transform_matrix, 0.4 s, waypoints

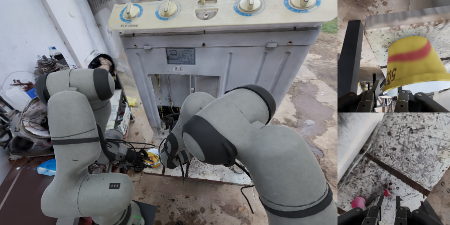R 363 102 61, 0 0 -100, -82 -58 0, 22. L 299 280 72, 9 -76 -64, 99 2 11, 32. Camera -71 -36 967, 65 25 -72, 24 -96 -12
right matrix: 0.579 -0.815 0.002 0.363 -0.815 -0.579 -0.005 0.102 0.005 0.001 -1.000 0.061; gripper: 0.022
left matrix: 0.072 0.994 0.086 0.299 0.647 0.019 -0.763 0.280 -0.759 0.111 -0.641 0.072; gripper: 0.032

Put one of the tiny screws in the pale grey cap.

right matrix: 0.279 -0.960 0.000 0.371 -0.960 -0.279 0.000 0.100 0.000 0.000 -1.000 0.049
left matrix: 0.052 0.994 0.101 0.279 0.764 0.026 -0.645 0.360 -0.644 0.110 -0.757 0.132
